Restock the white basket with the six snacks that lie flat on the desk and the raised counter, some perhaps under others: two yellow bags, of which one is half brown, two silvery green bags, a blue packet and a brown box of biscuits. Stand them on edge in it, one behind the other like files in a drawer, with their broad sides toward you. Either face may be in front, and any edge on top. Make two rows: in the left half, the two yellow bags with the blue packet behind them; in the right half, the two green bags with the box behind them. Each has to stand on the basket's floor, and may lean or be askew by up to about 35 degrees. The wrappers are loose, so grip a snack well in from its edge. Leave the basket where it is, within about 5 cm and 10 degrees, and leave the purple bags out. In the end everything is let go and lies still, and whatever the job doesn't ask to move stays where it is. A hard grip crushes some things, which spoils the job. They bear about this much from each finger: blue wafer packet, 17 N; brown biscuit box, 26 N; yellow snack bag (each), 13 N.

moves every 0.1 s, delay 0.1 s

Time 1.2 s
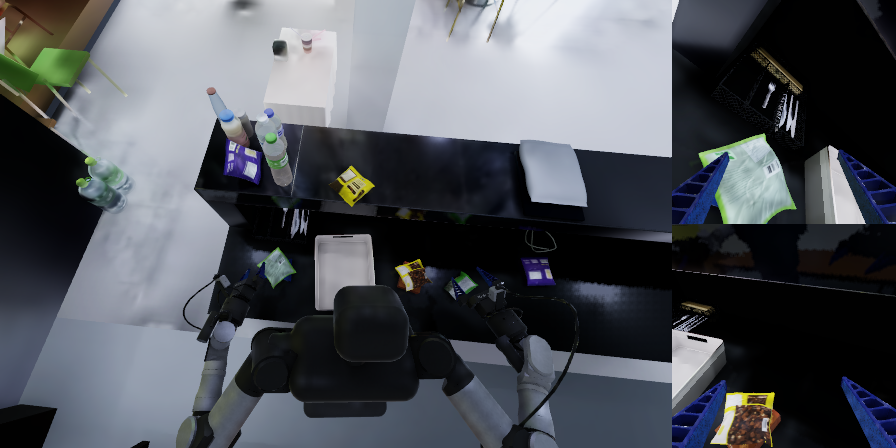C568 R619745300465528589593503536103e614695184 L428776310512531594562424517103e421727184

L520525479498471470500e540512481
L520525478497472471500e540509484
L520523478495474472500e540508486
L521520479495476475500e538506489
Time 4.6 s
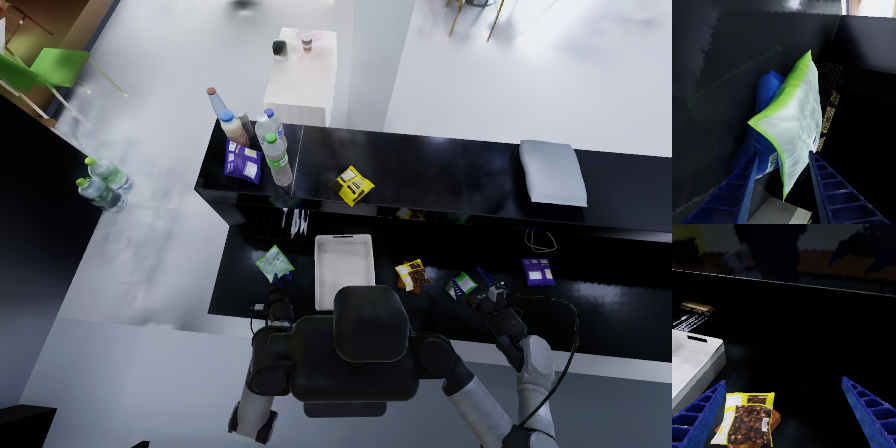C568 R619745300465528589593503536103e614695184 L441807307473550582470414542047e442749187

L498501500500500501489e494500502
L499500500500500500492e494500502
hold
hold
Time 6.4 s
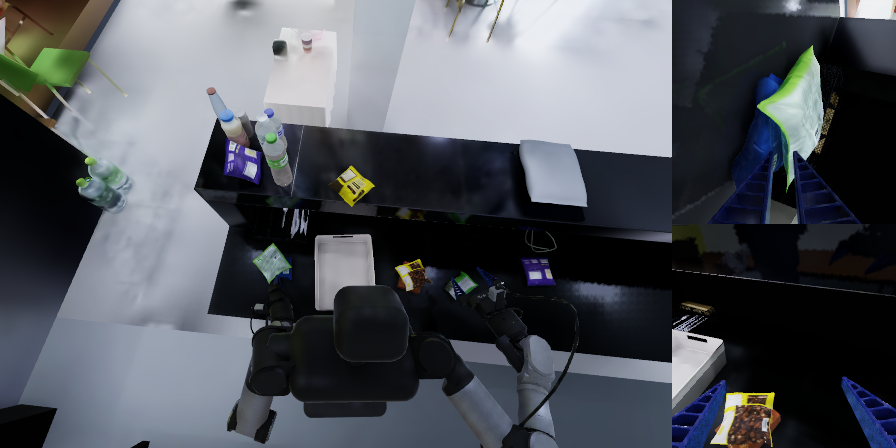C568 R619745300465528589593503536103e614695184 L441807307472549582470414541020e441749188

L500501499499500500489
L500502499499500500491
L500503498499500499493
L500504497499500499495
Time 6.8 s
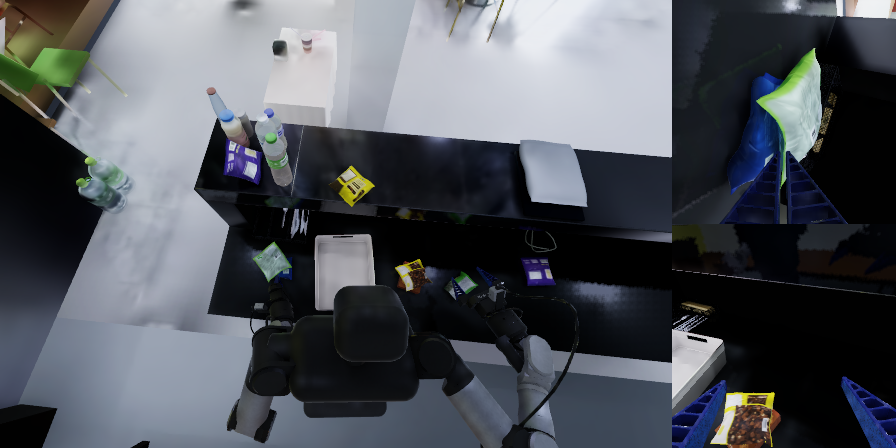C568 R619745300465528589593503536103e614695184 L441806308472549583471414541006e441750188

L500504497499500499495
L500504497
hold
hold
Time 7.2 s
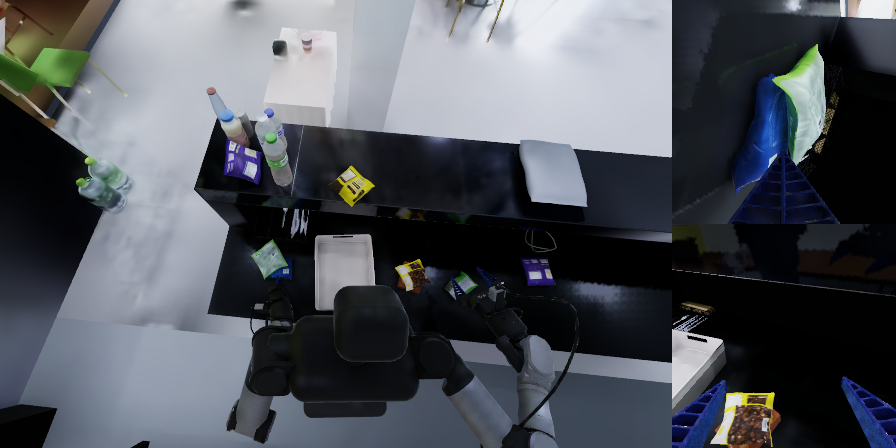C568 R619745300465528589593503536103e614695184 L441807307472550582470414542000e441749188

L499496499500500500504
L498492499
L498484499
L497479499
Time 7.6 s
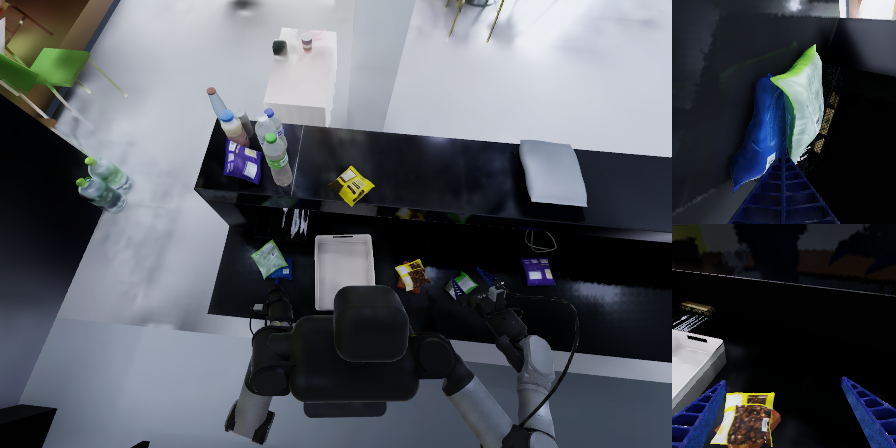C568 R619745300465528589593503536103e614695184 L440805306472550582470415542000e440748187

L498485500
L499493501
L499498500
L499498500
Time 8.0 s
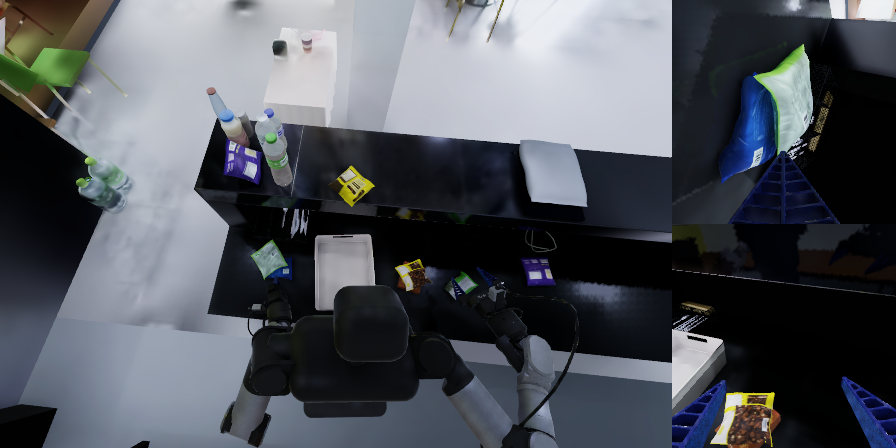C568 R619745300465528589593503536103e614695184 L440801306472550582470415542000e437747187

L499498501
L499498501
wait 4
L500499502e498500501
L502497505502503500500e492499503
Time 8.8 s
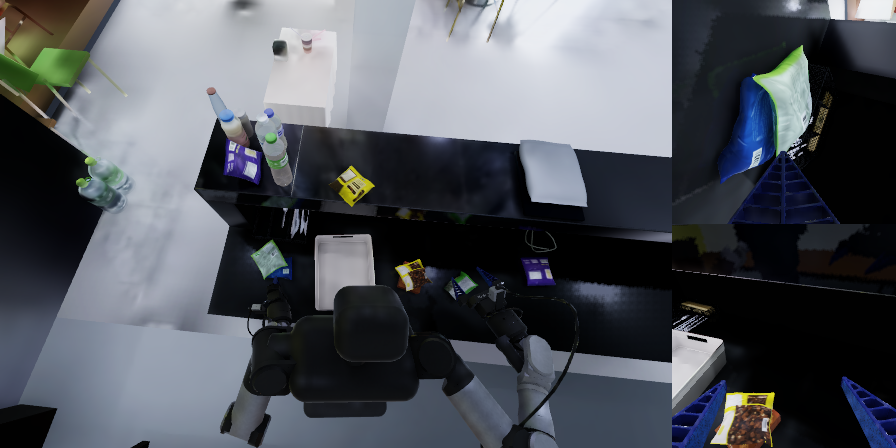C568 R619745300465528589593503536103e614695184 L440801306472550582470414542000e436746187

L504494510504506499500e483497506
L505493514506508498500e476495509
L508491517507511497500e470493513
L511491518506514496500e465490517
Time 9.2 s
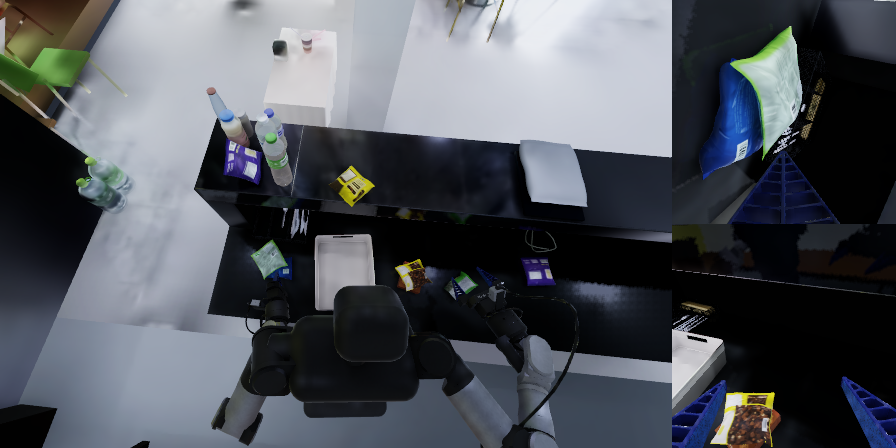C568 R619745300465528589593503536103e614695184 L442797312484543589471412538000e427744191

L512491518505516496500e461487521
L513491517504517496500e460484525
L514492515502519496500e460480529
L514494513499520496500e461476532
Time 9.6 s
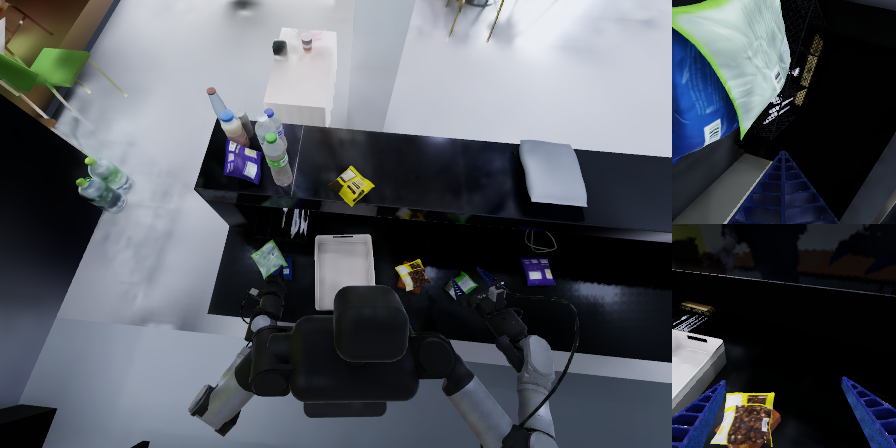C568 R619745300465528589593503536103e614695184 L449793318510539592474412540000e412737201

L511496510497519497500e463473535
L508498507494518498500e467470536
L504500504491518499500e472467536
L498500503490516500500e477466535
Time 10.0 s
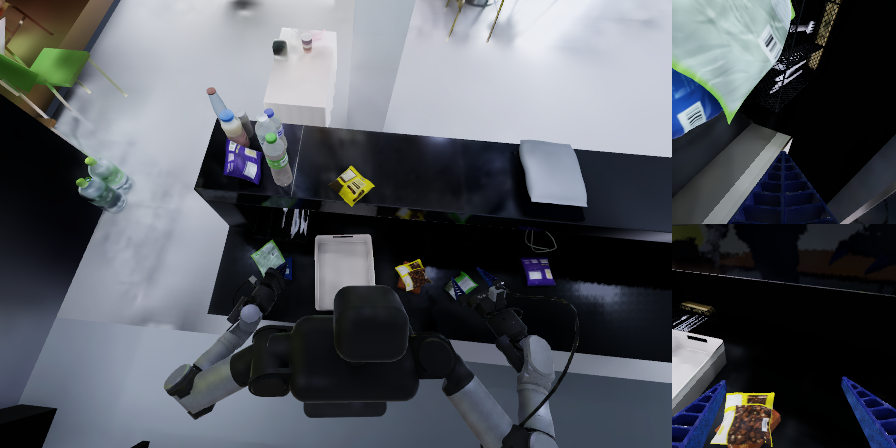C568 R619745300465528589593503536103e614695184 L454792321536545581482418554000e398725215

L493502503489513503500e482466534
L489502502489510505500e486466532
L488501501489508506500e491469527
L486501501490506505500e494473523
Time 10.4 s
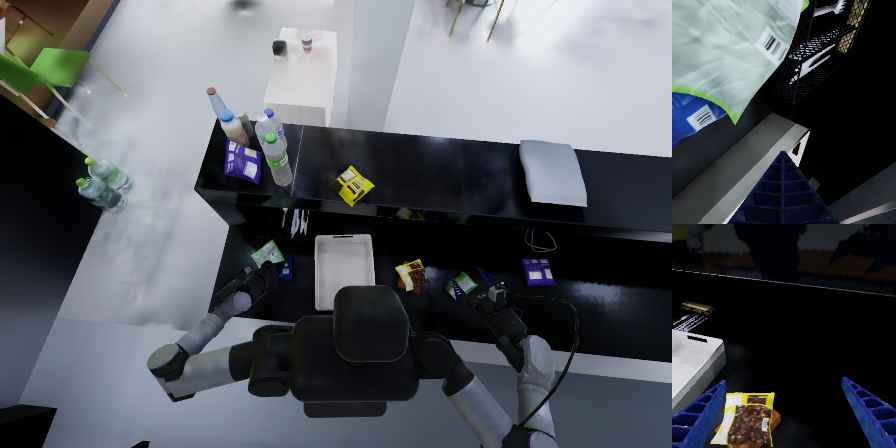C568 R619745300465528589593503536103e614695184 L450792321546560566495428569000e392712227

L486499503493505505500e497477519
L488499503494502504500e498483513
L492499502497501503500e499490508
L497500501e500496503
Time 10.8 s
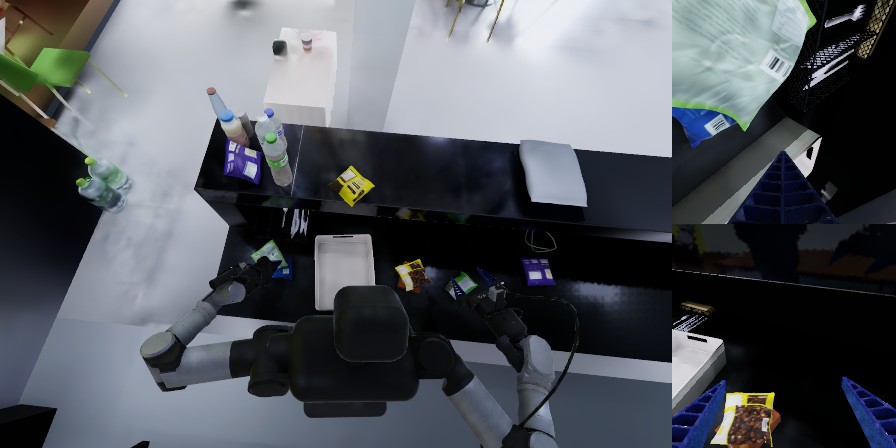C568 R619745300465528589593503536103e614695184 L446792321545567558503433575000e391705233

L498501501
hold
hold
hold
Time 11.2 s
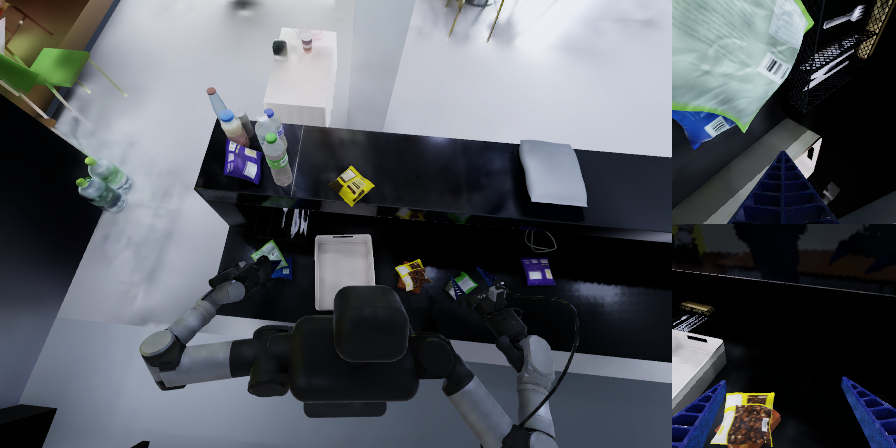C568 R619745300465528589593503536103e614695184 L446792322545567558503433574000e391704234

L500501500499499499500e500500500
L502501500498499498500e500503501
L503501501496500497500e500506501
L505502502495500497500e500510502
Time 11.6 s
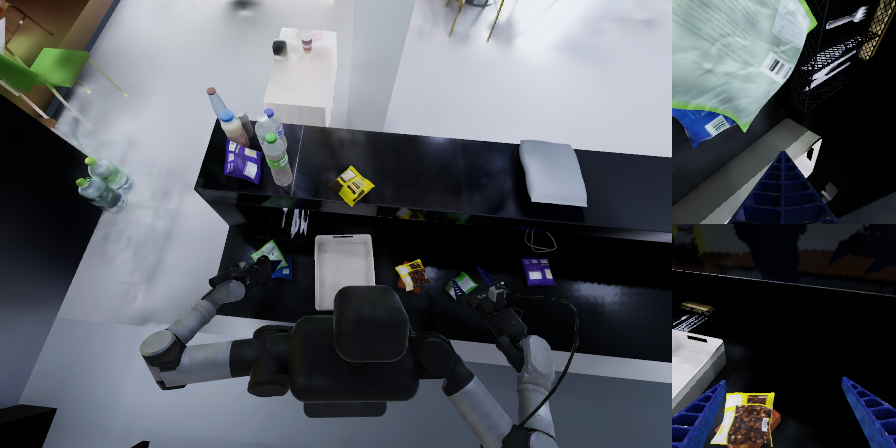C568 R619745300465528589593503536103e614695184 L447792321546568557502435576000e391705234

L506504504493499496500e501513504
L508505504492499495500e501516506
L507506505490498495500e502518508
L507508505488498496500e503519511
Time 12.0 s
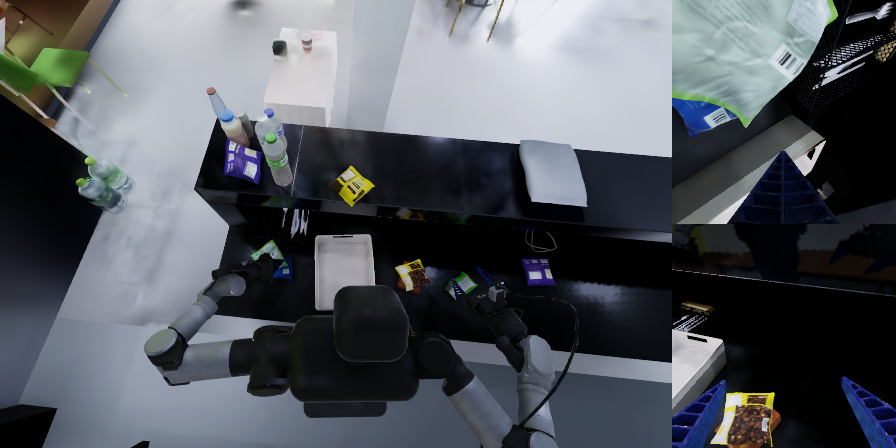C568 R619745300465528589593503536103e614695184 L450795322550572548496446584000e391711237

L507510506487497497500e504521514
L506511507486496499500e505521517
L505511507485495500500e506521520
L503510509484494502500e508520524
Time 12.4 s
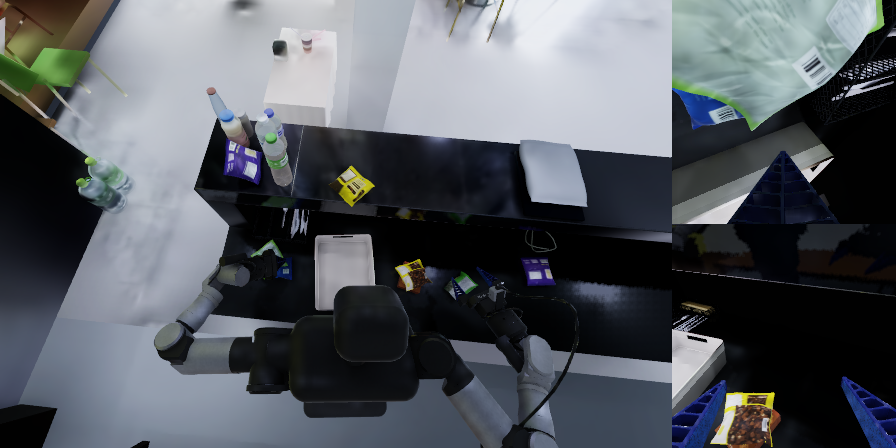C568 R619745300465528589593503536103e614695184 L452799324549580535489466593000e393720243

L501511509483493504500e510519527
L500509511484492505500e511517529
L498507512485490507500e513515530
L496504513486489509500e514512531
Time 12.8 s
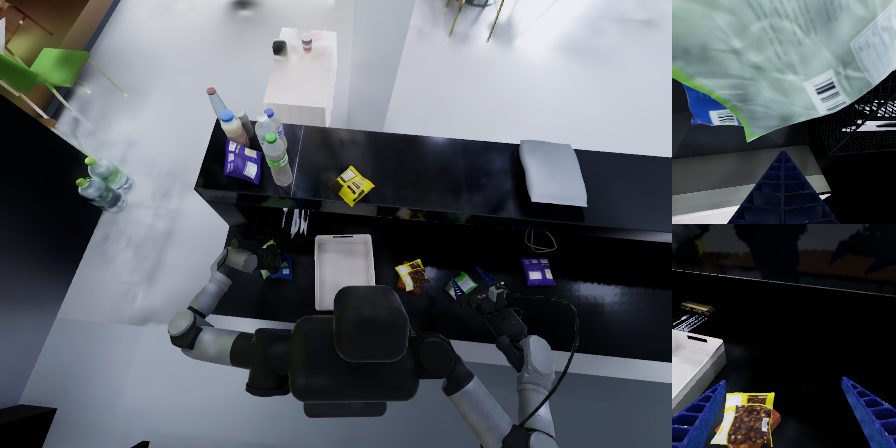C568 R619745300465528589593503536103e614695184 L451804327540589521480486597000e397726253

L496501514488489509500e515509531
L495499514489488510500e515506530
L494497514490488511500e516504530
L494493513492489511500e516501527
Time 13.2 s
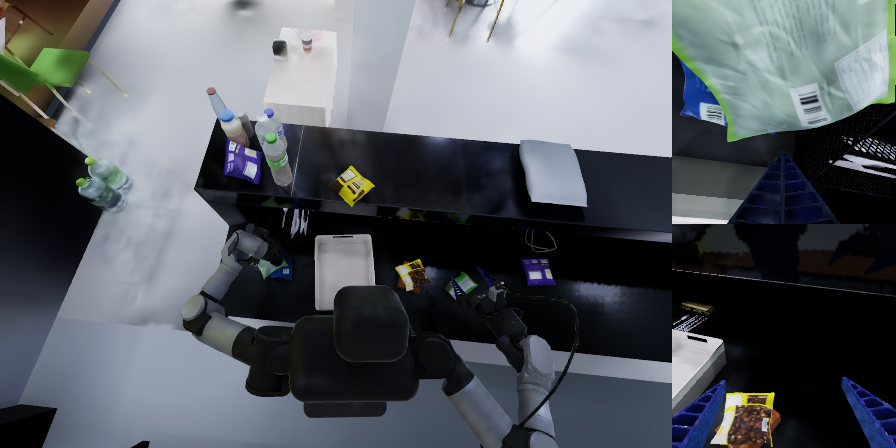C568 R619745300465528589593503536103e614695184 L448804332522597508462500593000e404730266

L494492512494489510500e514500523
L494491511496490509500e513499520
L496492508497492508500e511498516
L497493506498494506500e508498512
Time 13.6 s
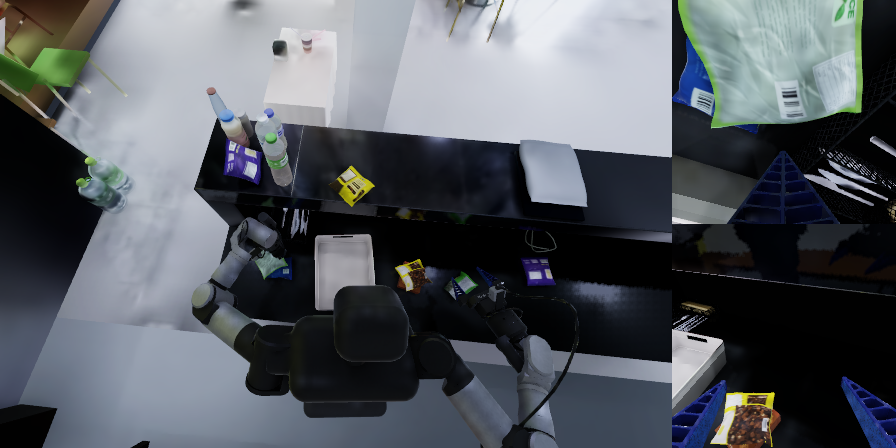C568 R619745300465528589593503536103e614695184 L446801337507600504449501586000e408730274

L499496504499497503500e505499507
L499499502e502500503
hold
hold
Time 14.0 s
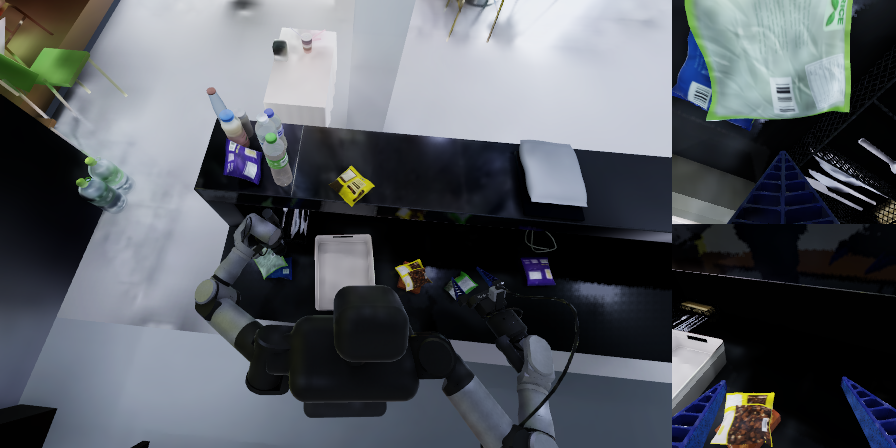C568 R619745300465528589593503536103e614695184 L445800338505600503446500584000e410730276

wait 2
L500504499499499500540
L500507499499499500540
L500511499499500500540
L500514500500500500539
L500510500500500500526
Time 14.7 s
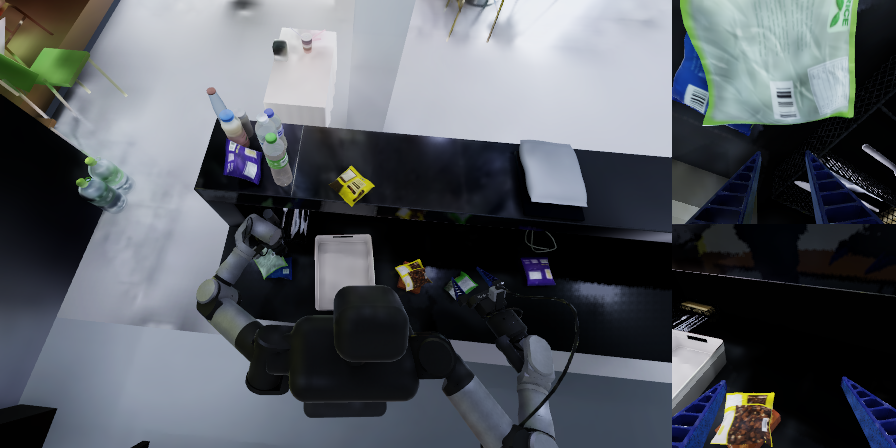C568 R619745300465528589593503536103e614695184 L445803337504600502446500584051e411731276

L501510499500500500511
L501512500
L501513499
L498512498
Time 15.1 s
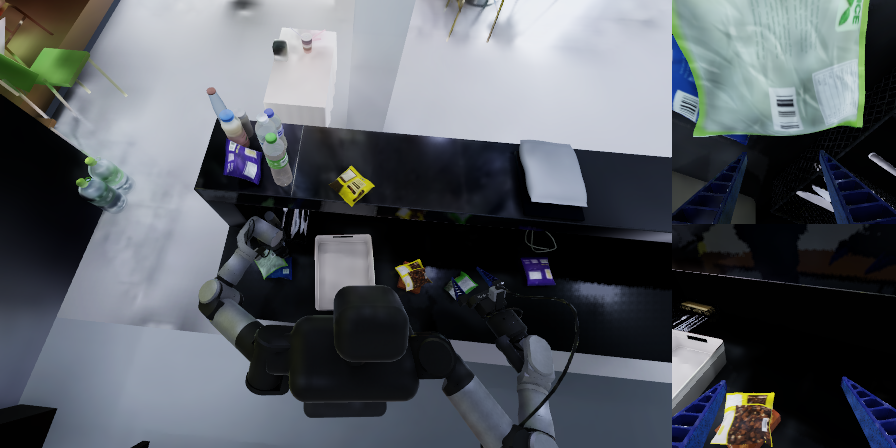C568 R619745300465528589593503536103e614695184 L445808337504600502446500584069e412733276

L496513497
L492510494
L490505493
L487501493499500502500
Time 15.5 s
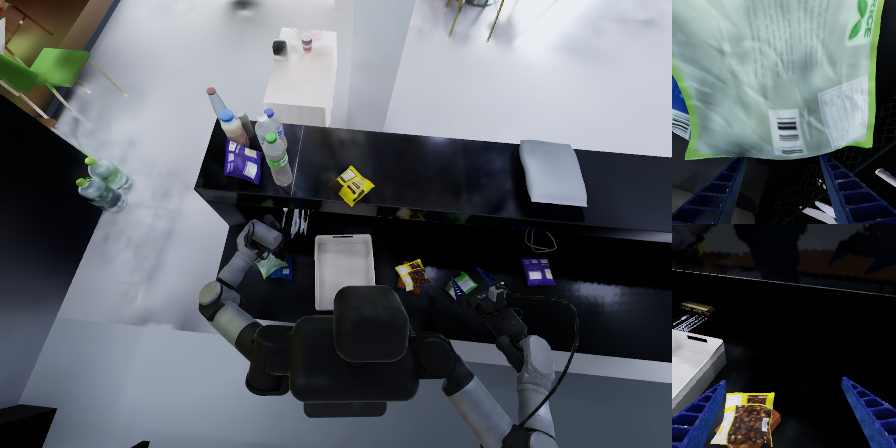C568 R619745300465528589593503536103e614695184 L443812336504600502446501584069e411734274

L488500493498500503500
L489501493498500504500
L488501493498500504500
L488501492497500504500
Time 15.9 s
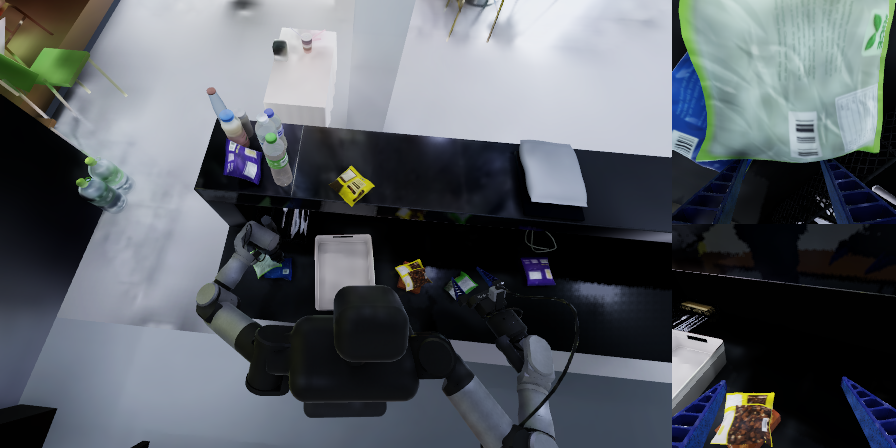C568 R619745300465528589593503536103e614695184 L438812333500600499446500584069e410733273

L488501492498500504500
L488501493498500504500
L487501492497500504500
L488501493498500504500
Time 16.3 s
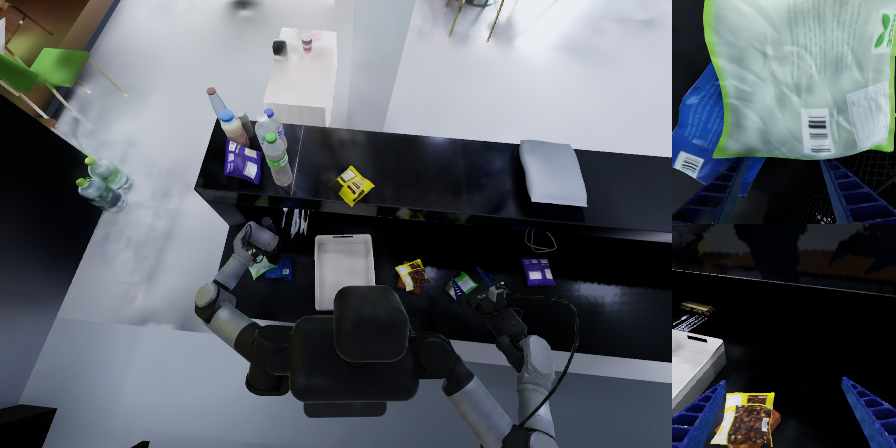C568 R619745300465528589593503536103e614695184 L434813330495600496446501584069e409732272

L490501491498507503500
L494501487498514503500
L497501490499510502500
L497500490499510502500
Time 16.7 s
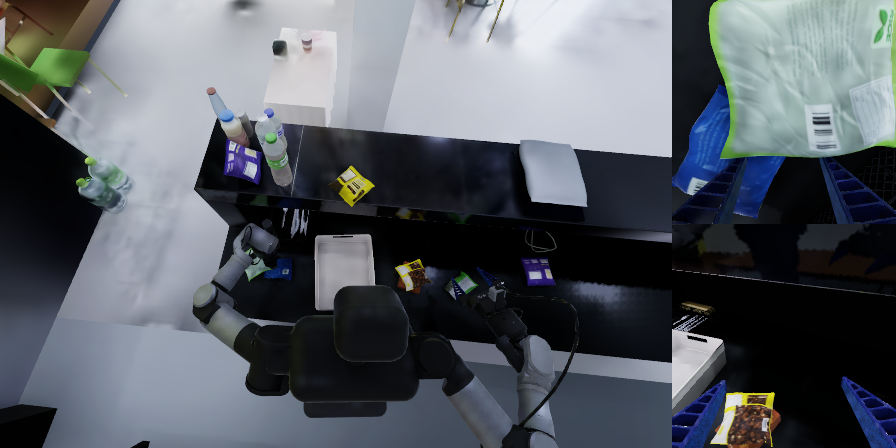C568 R619745300465528589593503536103e614695184 L431813326489599494456500590069e407731271

L494501488499514503500
L496501491499510502500
L496501492499510502500e494492497
L494501490499515503500e492490495
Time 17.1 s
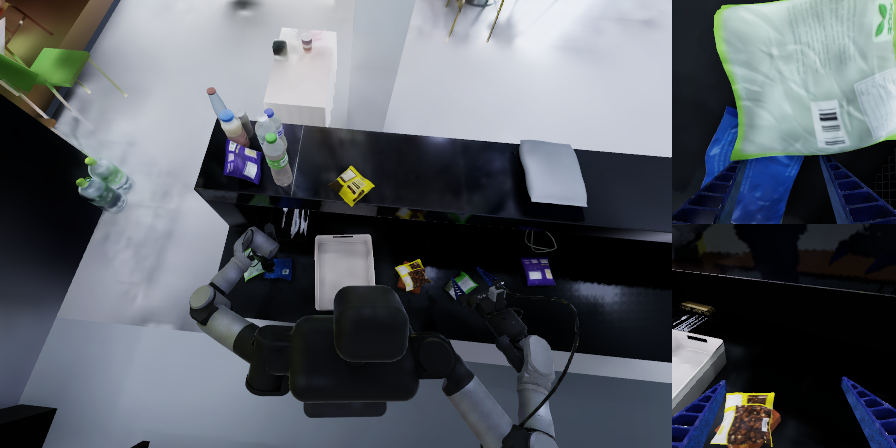C568 R619745300465528589593503536103e614695184 L429814322485599495471501596069e405729269

L495500492500511502500
L495501492500510502500
L492502490500514503500
L495502492499510502500
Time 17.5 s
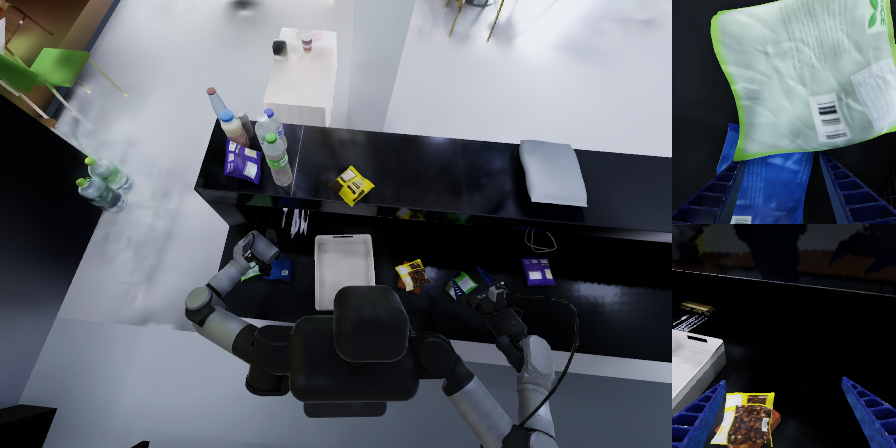C568 R619745300465528589593503536103e614695184 L426814319481598497487500599069e403727268

L494501492499510502500
L492501491500514503500
L493501493500510502500
L494503493500510501500
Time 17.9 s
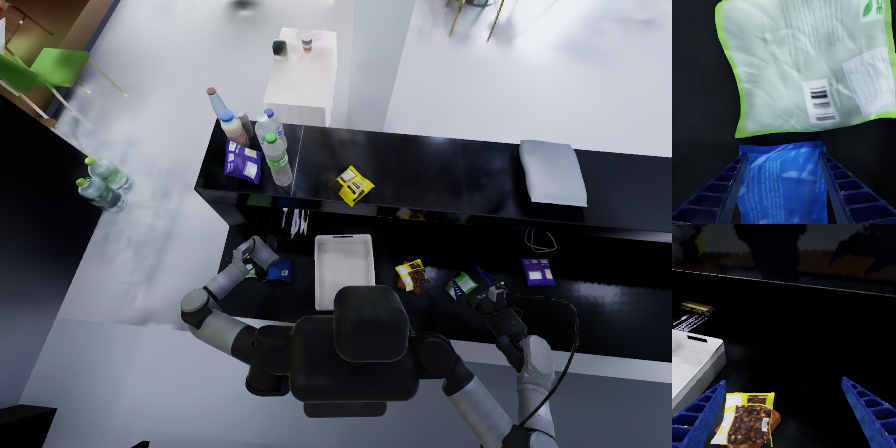C568 R619745300465528589593503536103e614695184 L423814316477597500503501600069e401725265

L491504493501513502500
L493504492500510502500
L493504493500511502500
L490504494501514503500
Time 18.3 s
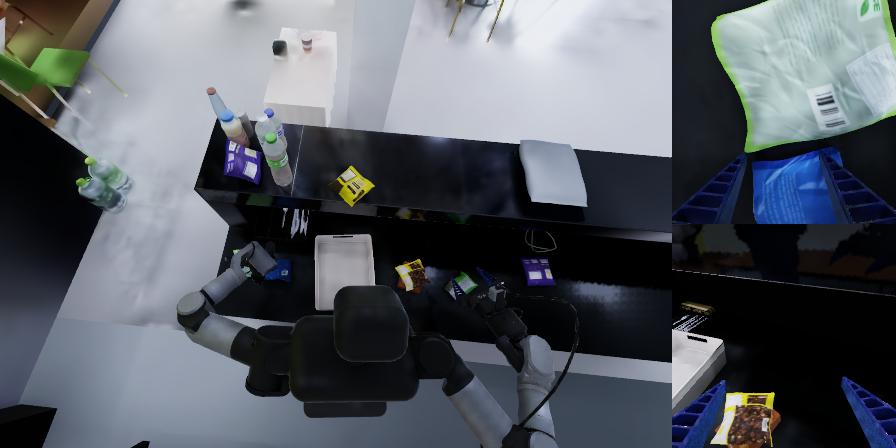C568 R619745300465528589593503536103e614695184 L420816314475597504519500598069e399723262

L492503494500510502500
L493502494500510502500
L489502495501514503500
L492502494500510502500
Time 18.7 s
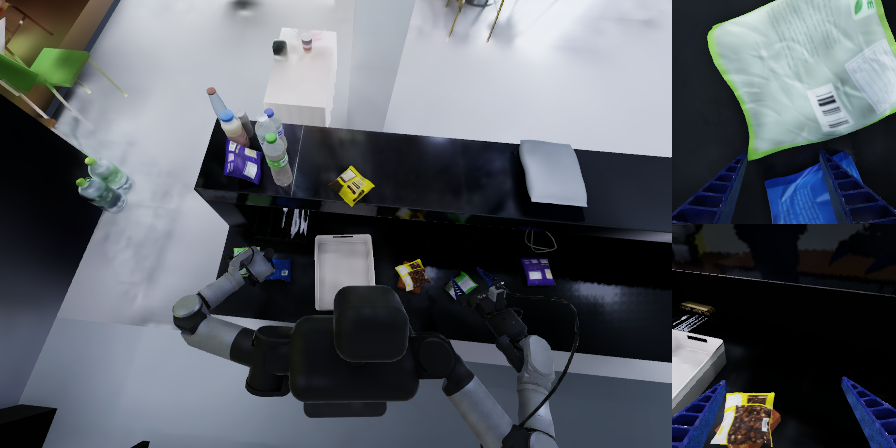C568 R619745300465528589593503536103e614695184 L416817312472596510535500594069e397721260

L492501495501510501500
L489500497502515502500
L491500495500510502500
L493500496500510502500
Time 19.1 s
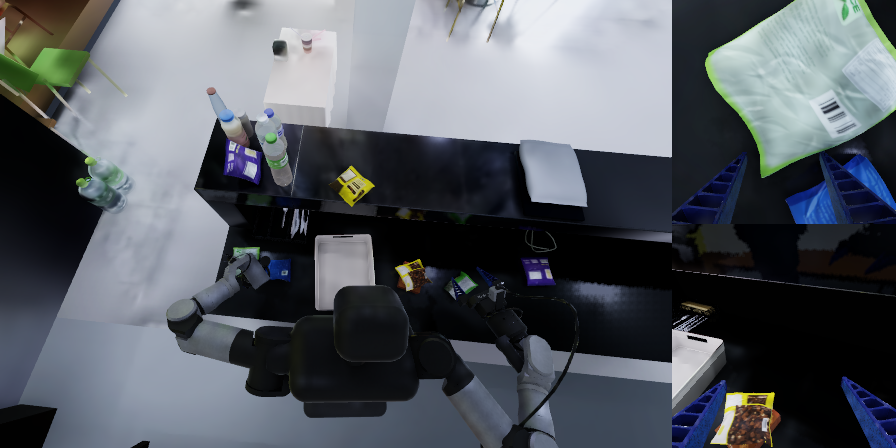C568 R619745300465528589593503536103e614695184 L412817310472594516552501586069e395716256

L489500498502514502500
L491500496501510501500
L491500496501510501500
L490500499502514502500
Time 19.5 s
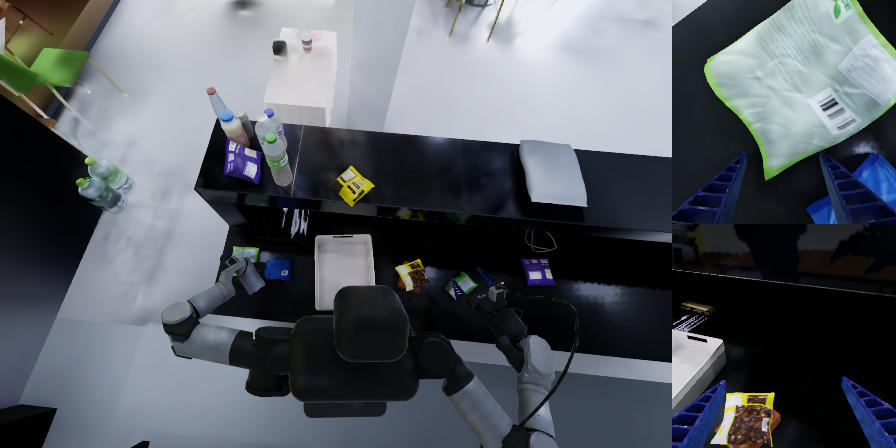C568 R619745300465528589593503536103e614695184 L408817311473593524565500576069e393712253

L491501497501509502500
L502498494500503500500
L508494492
L506495493
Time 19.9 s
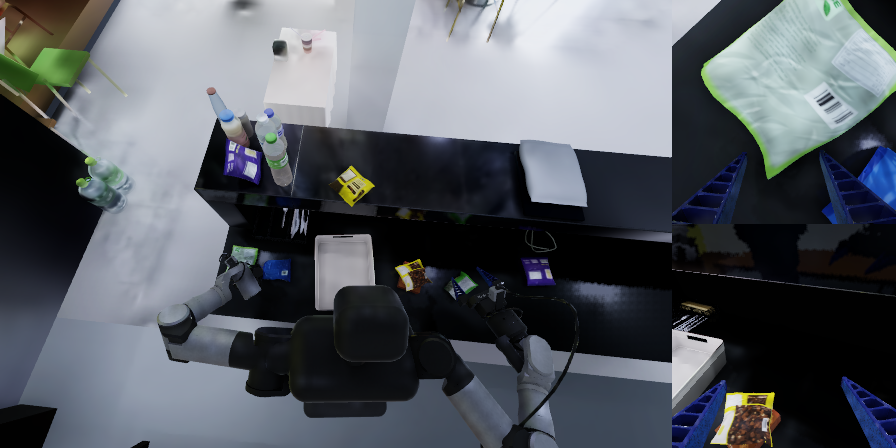C568 R619745300465528589593503536103e614695184 L407816309474593527571500570069e393709251

L505486495
L505475495
L508472500501493503534
L511475504502485506534
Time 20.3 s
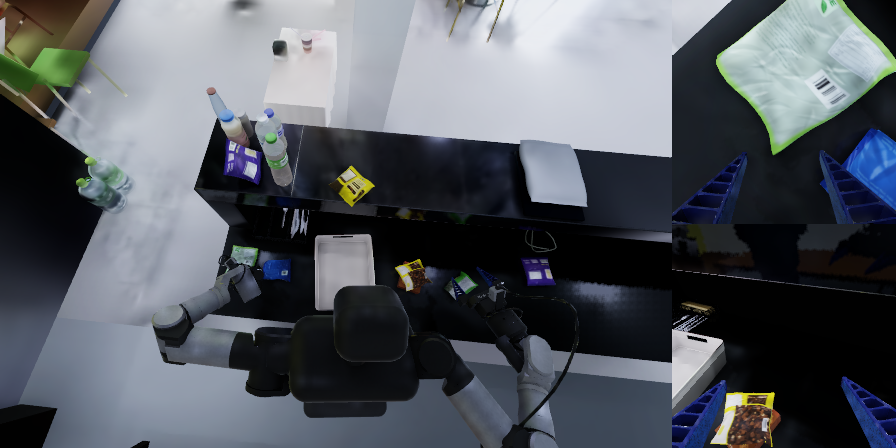C568 R619745300465528589593503536103e614695184 L408809306470592525568503574082e393707252

L518477508502484506521
L520477510502484506500
L522477512503483505500
L523477512503483505500
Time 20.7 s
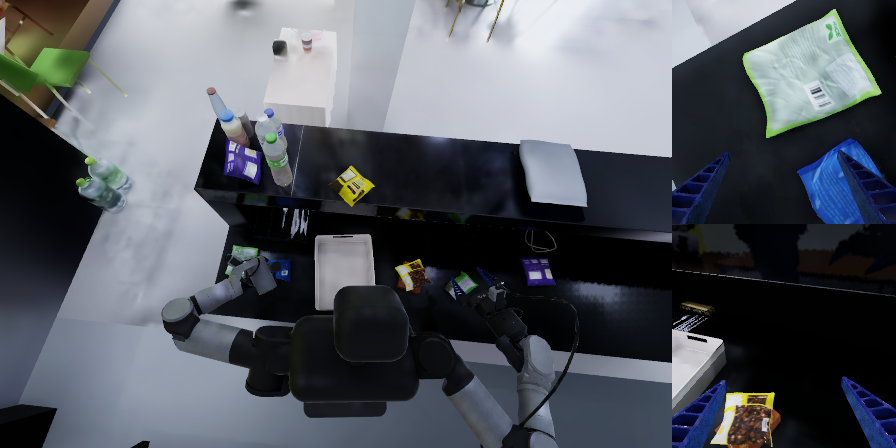C568 R619745300465528589593503536103e614695184 L414801308457588518549506587102e395713258

L514486509502491503500
L506495505
hold
hold
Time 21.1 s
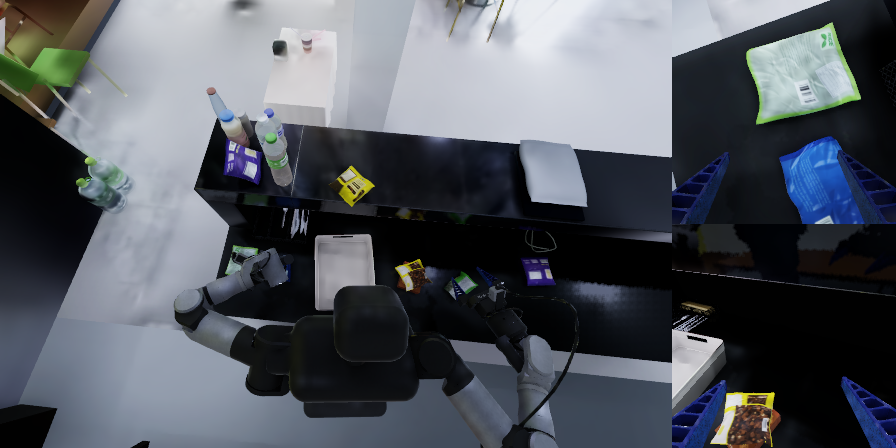C568 R619745300465528589593503536103e614695184 L418796311452586515539506592102e400719266

hold
L502502501500498500500e503501505
L509507500500494501500e509504515
L515513500499489502500e516506526
L517513502500487504500e522505533
L512508506502487507500e525501534
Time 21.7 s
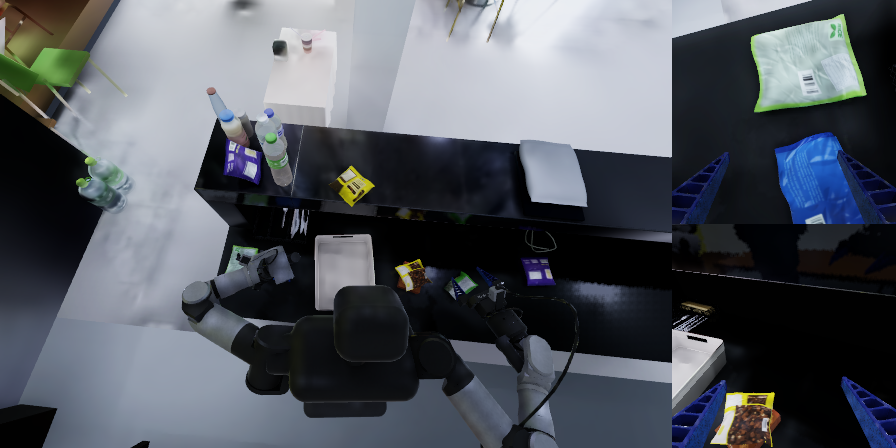C568 R619745300465528589593503536103e614695184 L423800311448585508524506597102e405720273

L508504507503490508500e523497530
L503500506503494506500e516496520
L500499503501498503500e507498508
hold
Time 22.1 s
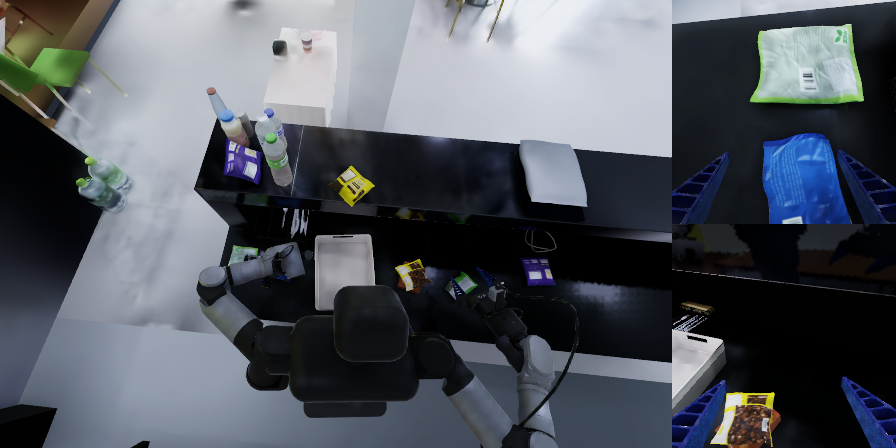C568 R619745300465528589593503536103e614695184 L425801313441580505514504599102e411720282

hold
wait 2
L506505501500498500500e507501507
L519514504501493501500e523502521
L526518509504489503500e536500531
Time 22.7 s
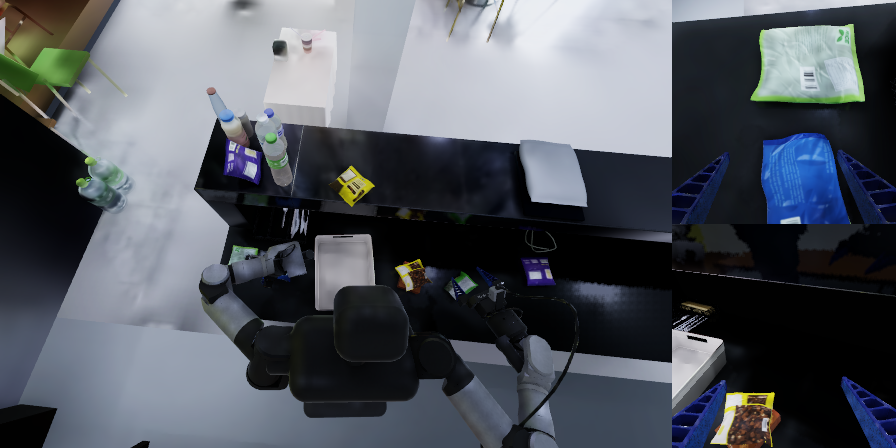C568 R619745300465528589593503536103e614695184 L429804313440580502509504600102e415720285

L518511511504492504500e532498525
L505503507502497503500e515498511
L500500502
hold
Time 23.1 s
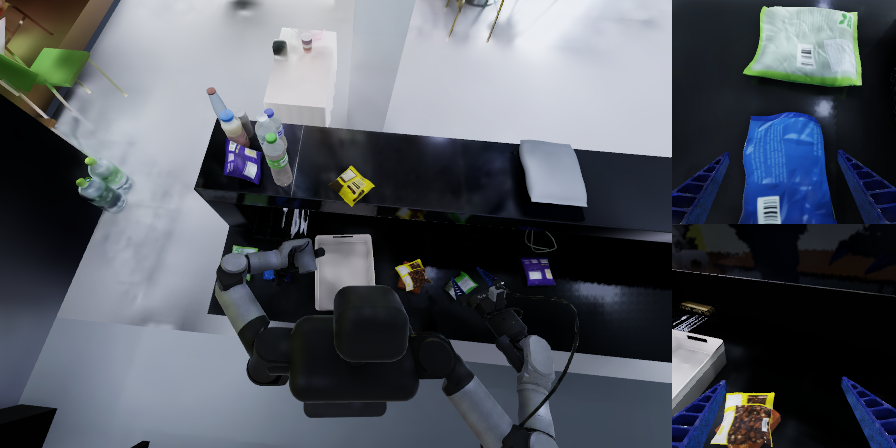C568 R619745300465528589593503536103e614695184 L433807316437578501502501600102e423720292

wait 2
L501503500
L501504500
L500505500
L499506500e506490506
L500506499e507488508
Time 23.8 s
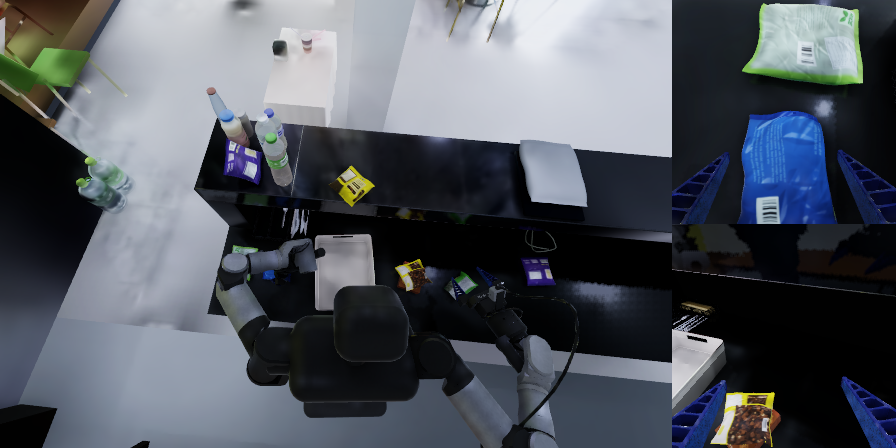C568 R619745300465528589593503536103e614695184 L434808315437578500501501600102e424720293

L499503502501500501500
L500505500
L500505500
L500504500e504493504
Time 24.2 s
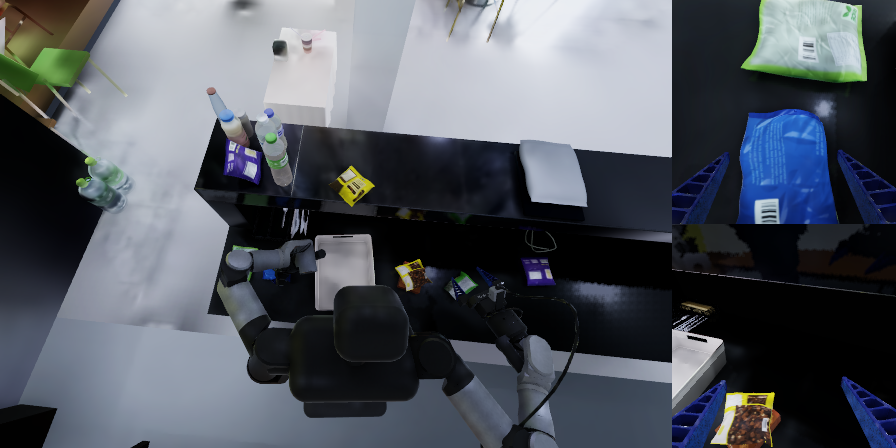C568 R619745300465528589593503536103e614695184 L434810315437577501501500600102e426717295

L500504500e505491505
L499503502
L499505500
L500505500
